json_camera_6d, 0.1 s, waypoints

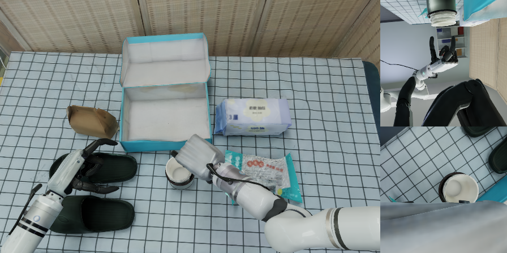R 10 108 723, -18 52 83, -79 -59 19, 98, tips -26 71 137, -35 155 140, -31 78 85, -43 79 67, -60 77 59. L -183 97 659, 99 -6 12, -9 -95 29, 96, tips 15 72 140, 25 154 146, 30 81 88, 41 81 70, 55 84 57. Camera 870, -1 -38 -92
{"right": {"position": [0.010, 0.108, 0.723], "rotation": [-0.589, 0.619, -0.520, -0.787, -0.586, 0.194], "gripper": 0.098, "thumb": [-0.026, 0.071, 0.137], "index": [-0.035, 0.155, 0.140], "middle": [-0.031, 0.078, 0.085], "ring": [-0.043, 0.079, 0.067], "little": [-0.060, 0.077, 0.059]}, "left": {"position": [-0.183, 0.097, 0.659], "rotation": [-0.098, 0.302, 0.948, -0.090, -0.952, 0.294], "gripper": 0.096, "thumb": [0.015, 0.072, 0.140], "index": [0.025, 0.154, 0.146], "middle": [0.030, 0.081, 0.088], "ring": [0.041, 0.081, 0.070], "little": [0.055, 0.084, 0.057]}}

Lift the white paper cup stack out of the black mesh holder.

{"right": {"position": [-0.010, 0.109, 0.731], "rotation": [-0.561, 0.639, -0.527, -0.815, -0.538, 0.215], "gripper": 0.098, "thumb": [-0.026, 0.071, 0.137], "index": [-0.035, 0.155, 0.140], "middle": [-0.031, 0.078, 0.085], "ring": [-0.043, 0.079, 0.067], "little": [-0.060, 0.077, 0.059]}, "left": {"position": [-0.161, 0.087, 0.658], "rotation": [-0.010, 0.317, 0.948, -0.075, -0.946, 0.316], "gripper": 0.096, "thumb": [0.015, 0.072, 0.140], "index": [0.025, 0.154, 0.146], "middle": [0.030, 0.081, 0.088], "ring": [0.041, 0.081, 0.070], "little": [0.055, 0.084, 0.057]}}
